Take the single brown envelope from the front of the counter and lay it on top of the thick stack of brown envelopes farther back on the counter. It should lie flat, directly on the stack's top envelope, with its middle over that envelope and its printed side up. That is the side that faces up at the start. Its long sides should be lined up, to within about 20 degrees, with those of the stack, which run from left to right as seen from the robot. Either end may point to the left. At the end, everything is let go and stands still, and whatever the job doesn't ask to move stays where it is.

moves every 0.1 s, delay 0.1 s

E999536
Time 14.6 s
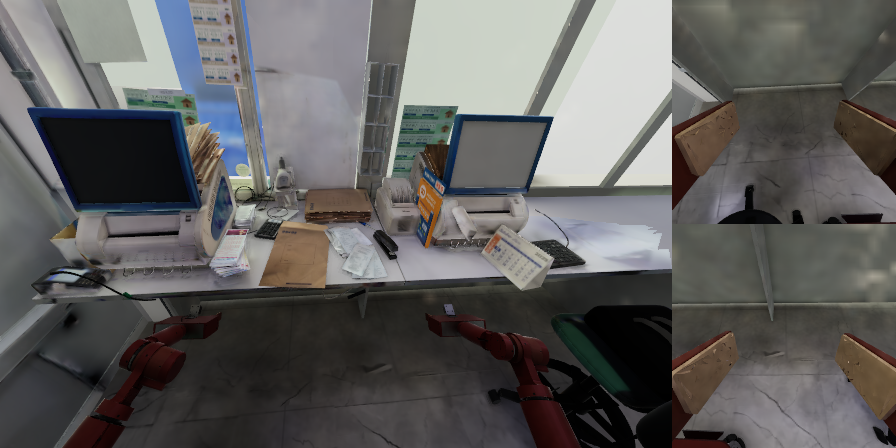C535 R599679375496569572600500506074e609640252 L398676368498567574600499503074e397640243 E509538

R504502498 L506499500 E999536
R504502498 L506499500 E999514
R502501498 L503499499 E931501
R501501498 L503499498 E860501
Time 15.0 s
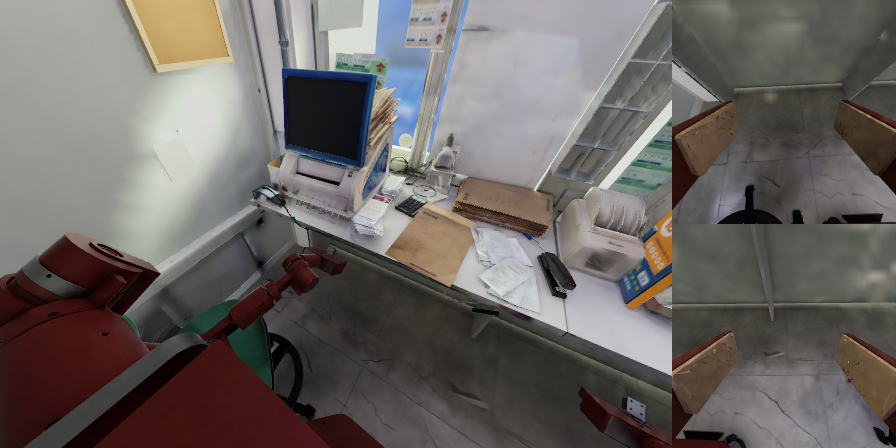C541 R658681282540569560583500445074e591642178 L493678397544567560582499442074e417641298 E551543

R501501498 L503500497 E788501
E716500
E645500
E573500
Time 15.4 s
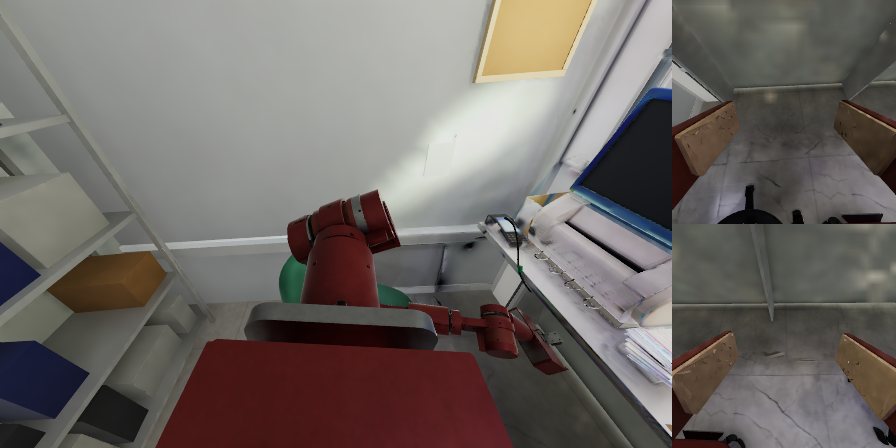C536 R633681121572569498498499400074e510642122 L643678322574567495495499400074e519642334 E598543

E518500
hold
hold
R503502520500495500500e499501505
R509506570500484501500e498503516
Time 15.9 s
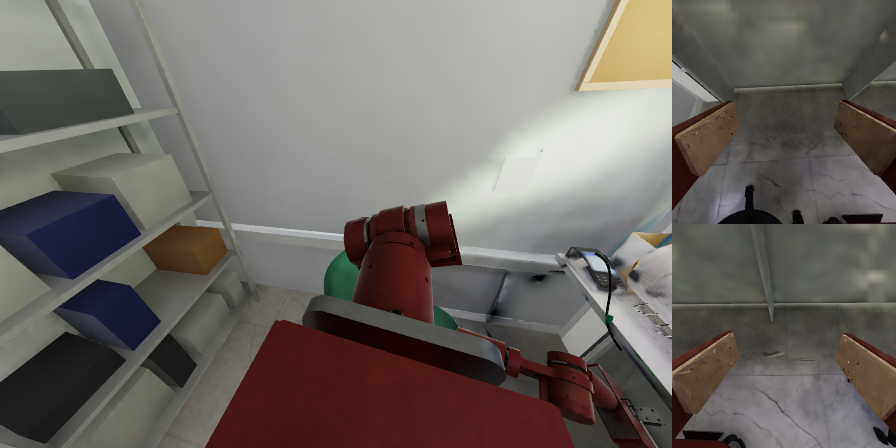C534 R602681098570570482476499403074e481642129 L659678289571567478471499404074e541642330 E609543

R511506623500472502500e497505527
R505501646501466501500e497505532
R497495635501468499500e496504530
R493493590501479498500e496502520
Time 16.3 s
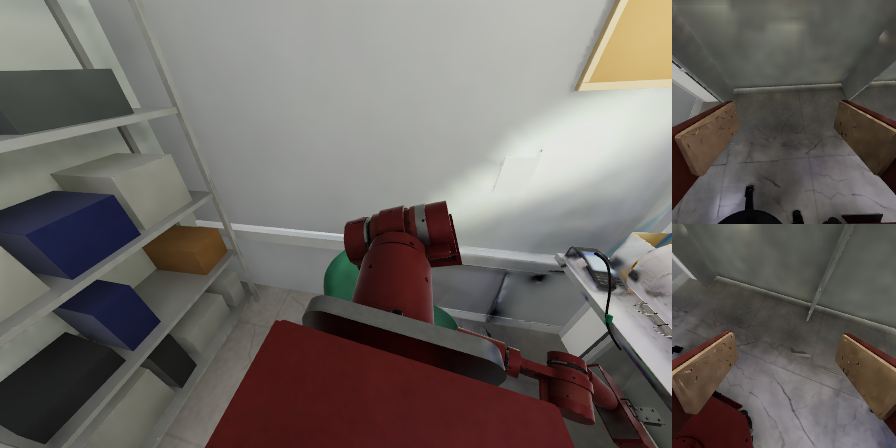C534 R601682154570570514522498402074e480644137 L659678289571567478471499404074e541642330 E609543

R496496537501492499500e498501508
R499499506
hold
hold
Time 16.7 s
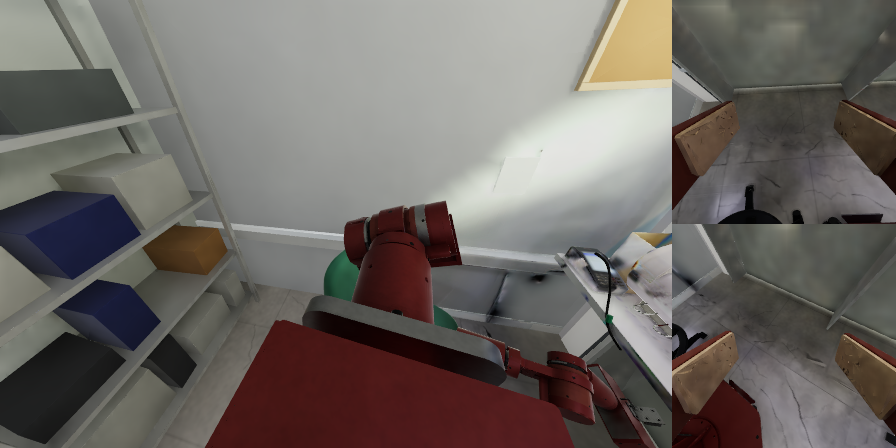C534 R599681164569569520529499404074e479644141 L659678289571567478471499404074e540642330 E609543

hold
L499499498e499500501
L497498492497502499500e496501501
L493496484494505498500e492502502
L489494476491506496500e488502503
L486490470488507495500e485503503
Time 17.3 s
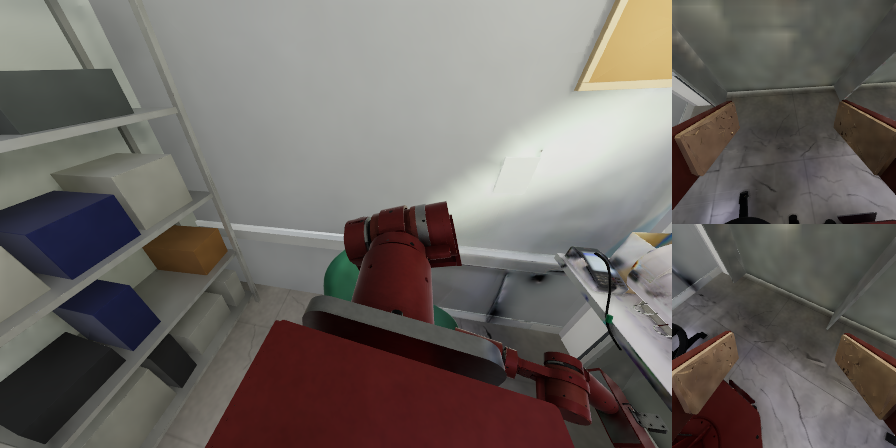C534 R599681164569569520529499404074e479644141 L657676282572562469466493406074e538642330 E609543

L482486466486508495500e483503504
L479480465484508494500e480503505
L476474467482507492500e476502505
L476468472480505491500e474502506
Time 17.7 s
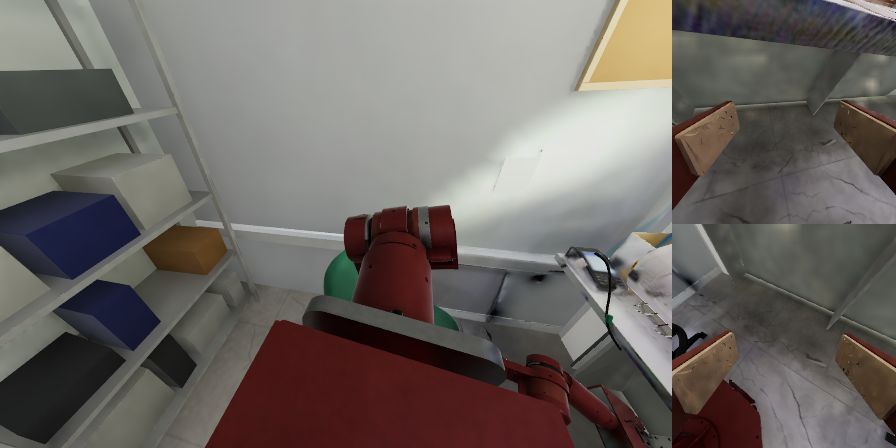C534 R599681164569569520529499404074e479644141 L649668267573543447453477415074e529643332 E609543

L475463478478503491500e473501506
L475457486477500491500e471500507
L477454497476496491500e470499507
L480455509476493492500e469497507
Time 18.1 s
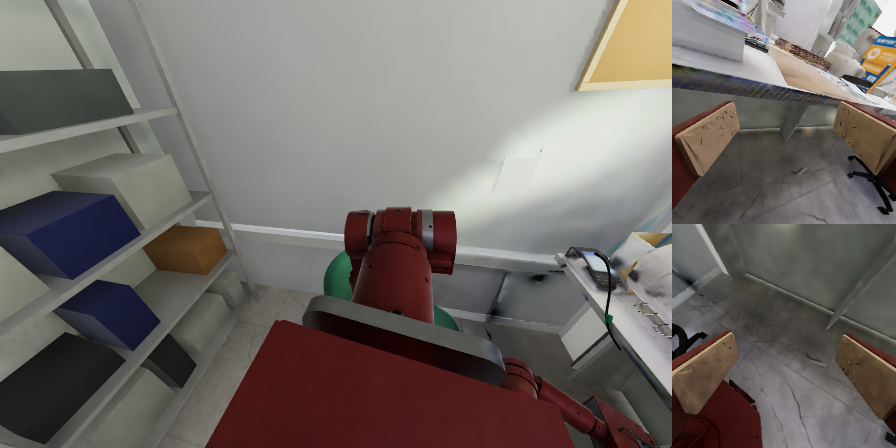C534 R599681164569569520529499404074e479644141 L639649259578511438447459426074e517643334 E609543

L482457520477490493500e469496507
L484461532477487495500e468495507
L486468542478484497500e469493508
L488477551480481499500e470492507
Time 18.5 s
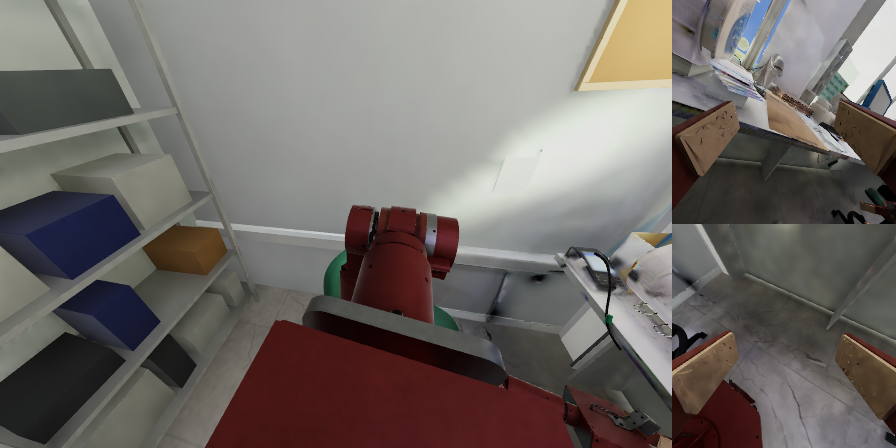C534 R599681164569569520529499404074e479644141 L632632271587483455454441434074e504641336 E609543

L488487557482479501500e470491506
L487496560484479503500e472490506
L485504560486479506500e474490506
L482511560488479508500e475489506
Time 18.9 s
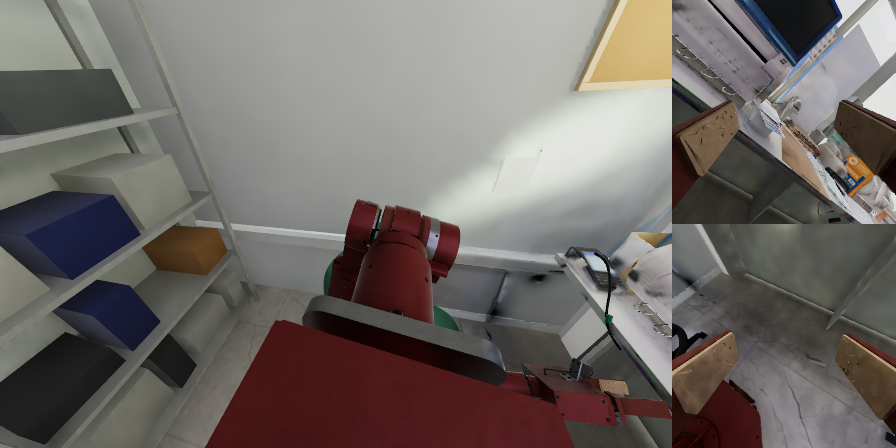C534 R599681164569569520529499404074e479644141 L625628296597478489476424439074e492638338 E609543

L481516555490480509500e478490505
L480519550492482509500e480490504
L479520543494484509500e482491503
L480519536496486509500e485492503
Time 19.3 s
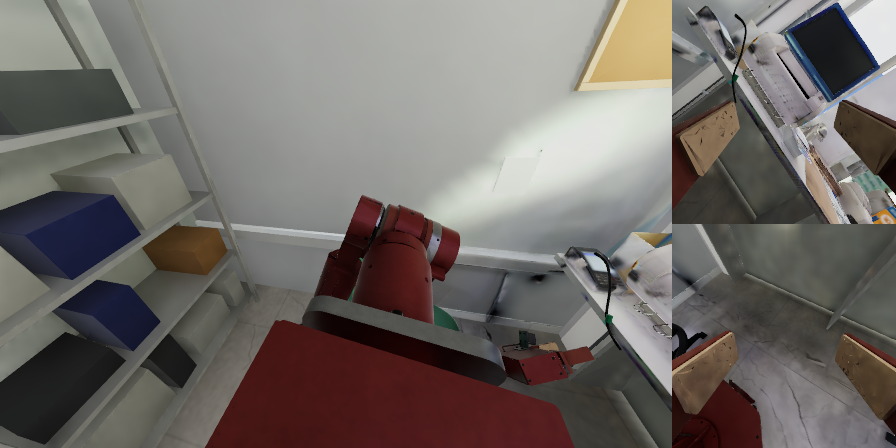C534 R599681164569569520529499404074e479644141 L616635318598490519502416446074e484634340 E609543

L483517527496490507500e489493503
L487513520497493505500e492495502
L492507511499496503500e495497501
L497502504e498499500
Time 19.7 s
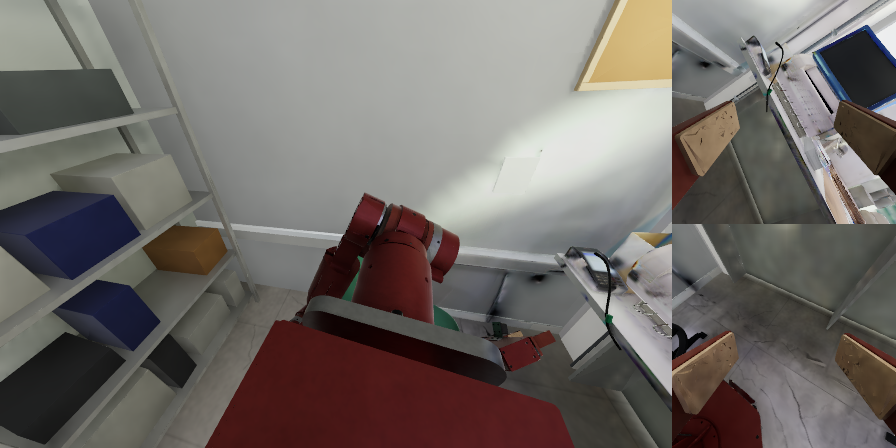C534 R599681164569569520529499404074e479644141 L610641326595499530514414451074e480631340 E609543

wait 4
B501497494
B502493488
B503490483
B504488481
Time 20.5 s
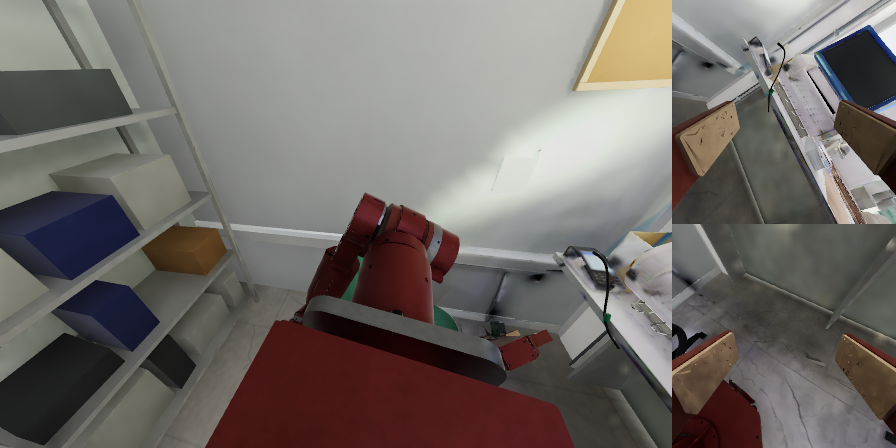C534 R599681162569569520528499404074e478644140 L610641324596499529514414451074e480631340 E609543

B505487480
B505487480
B505487480
B505487480
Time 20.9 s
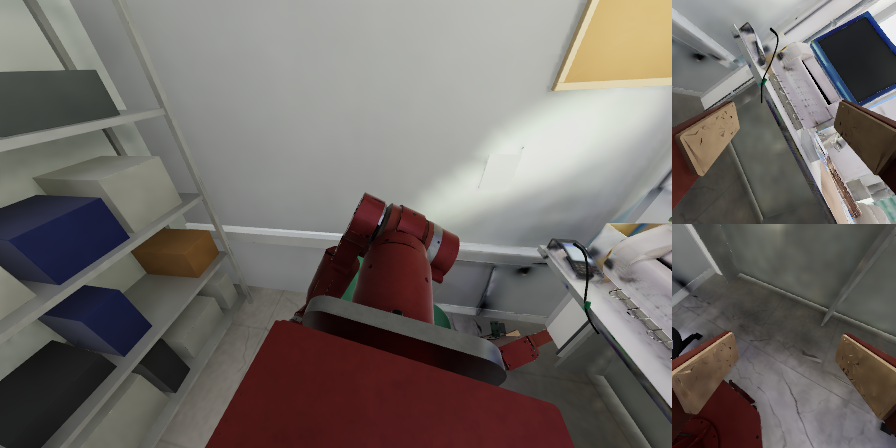C534 R596681162570569519527499404074e475645142 L610641324596499528513414451074e481632341 E609543

B505487480
B505487480
B505487480
B505487480
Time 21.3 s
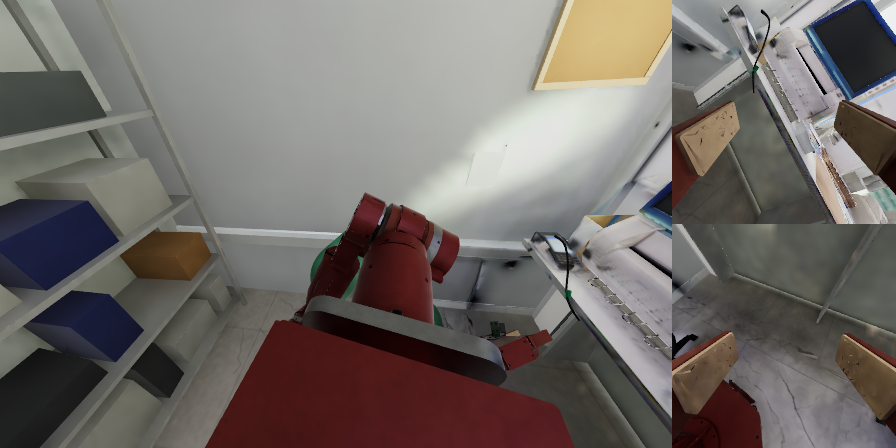C534 R600681161569569520528499404074e479645140 L612641324596499529514414451074e482632339 E609543

B505487480
B505487480
B505487480
B505487480
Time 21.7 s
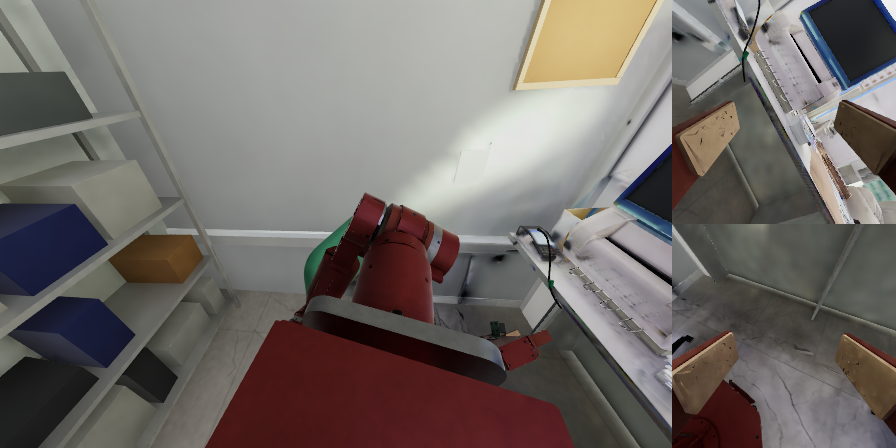C534 R599683158570569518526499403074e478646139 L614642320596499527513414450074e484633338 E609543

B505487480
B505487480
B505487480
B505487480
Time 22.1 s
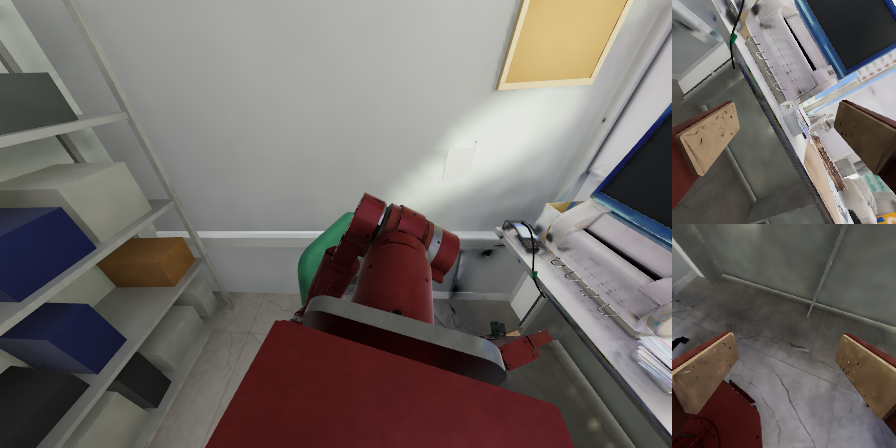C534 R602681162569569520528499404074e482644140 L614641324596499529514414451074e484631339 E609543

B505487480
B505487480
B505487480
B505487480
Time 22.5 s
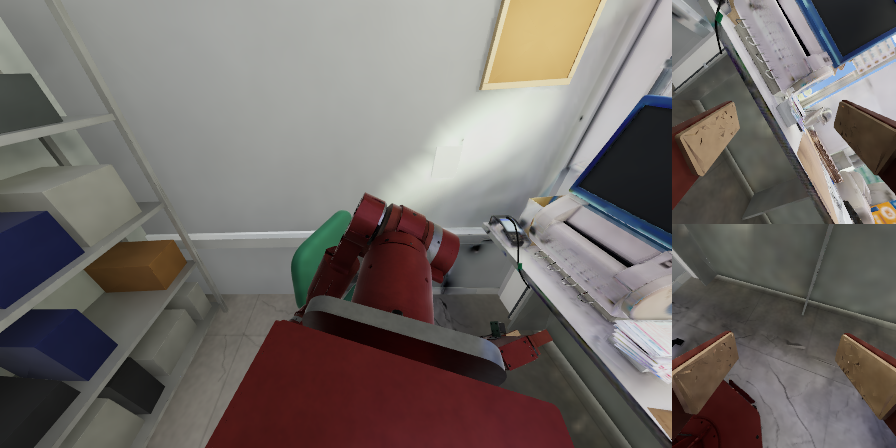C534 R598679166569569519527499404074e477643145 L612639328596499528514414451074e482629345 E609543

B505487480
B505487480
B505487480
B505487480
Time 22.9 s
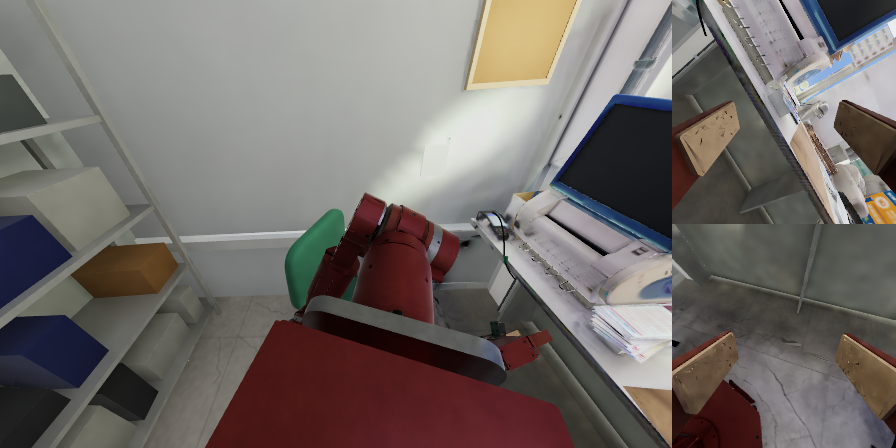C535 R600683161569569519527499404074e479646140 L613642323596499529514414451074e483633339 E609543

B505487480
B505487480
B506487479
B506487480
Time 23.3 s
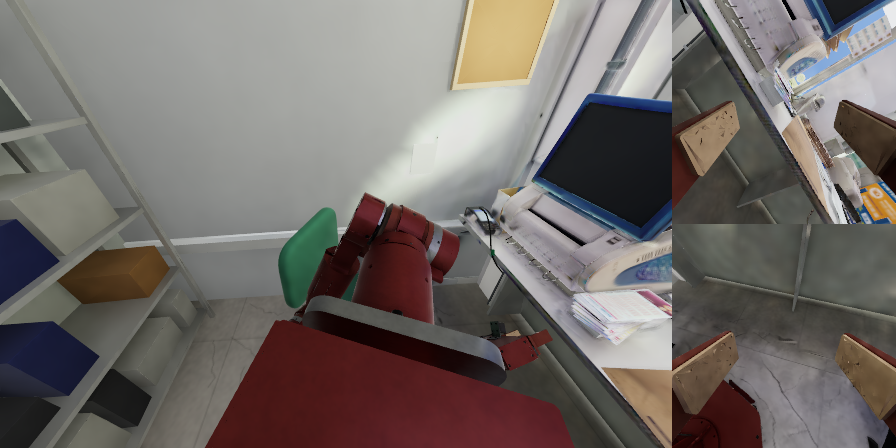C534 R601677164570569519527499404074e480640143 L615637325596499528513414451074e485627343 E609543

B506487480
B505487480
B505487480
B505487480
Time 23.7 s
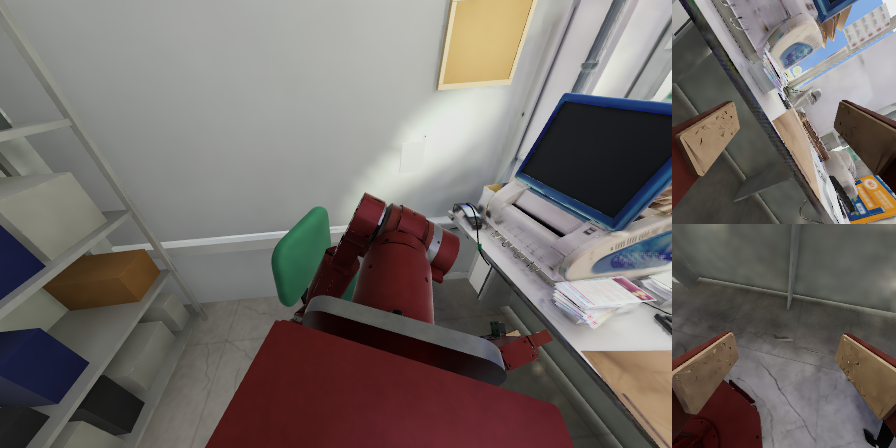C535 R602683162569569520528499404074e481646140 L614643324596499529514414451074e483633340 E609543

B505487480
B505487480
B505487480
B505487480
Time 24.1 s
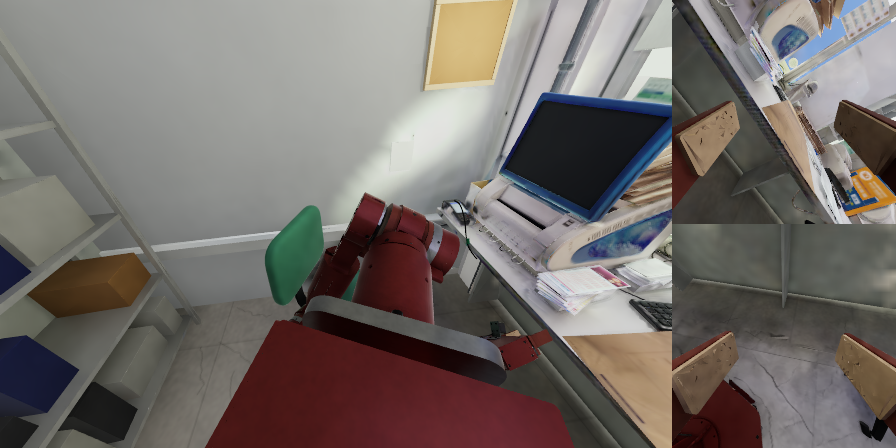C535 R599684165569569519527499404074e478647143 L612644327596499529514414451074e482634343 E609543

B505487480
B504487480
B504487480
B504487480
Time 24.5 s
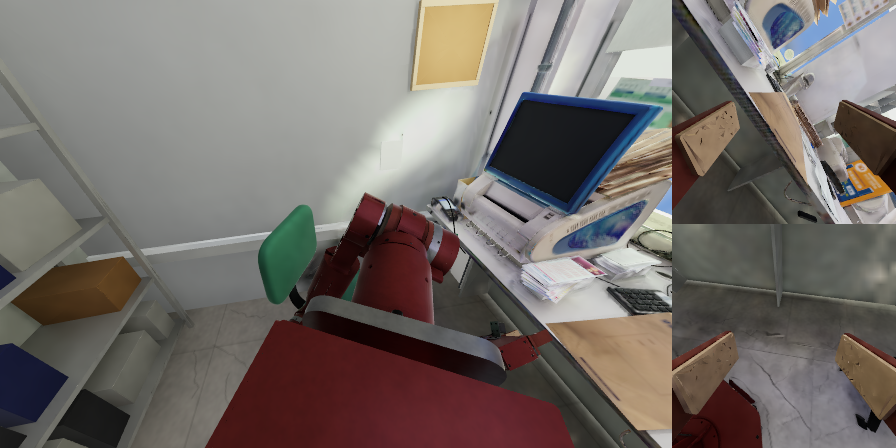C535 R598683161569569519527499404074e477646140 L611643323596499529514414451074e481633340 E609543

B504487479
B504487480
B503486479
B503486480
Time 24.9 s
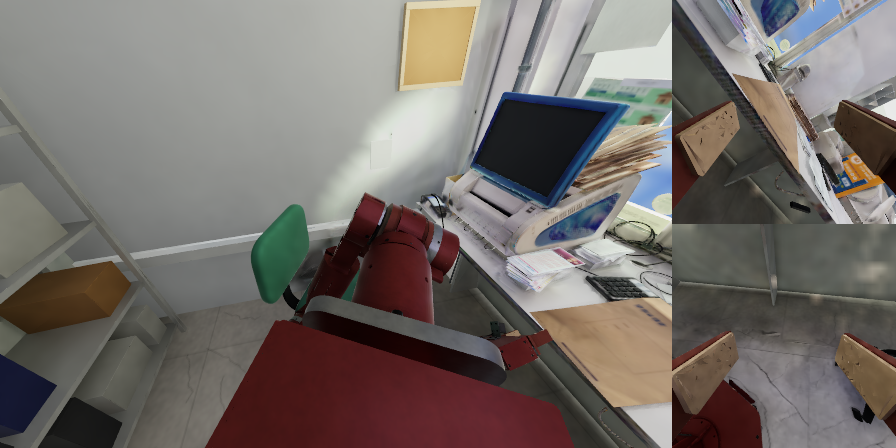C534 R596678163570569519526499404074e475641143 L611637325596499528513414451074e481628343 E609543

B503486480
B503486480
B502490485
B501494491
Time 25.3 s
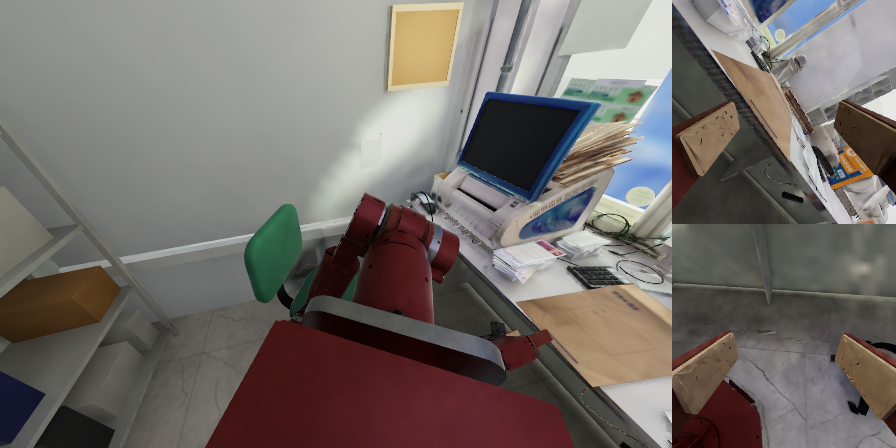C534 R597680163569569519528499404074e476644142 L609640325596499529514414451074e479631342 E609543

hold
hold
hold
hold
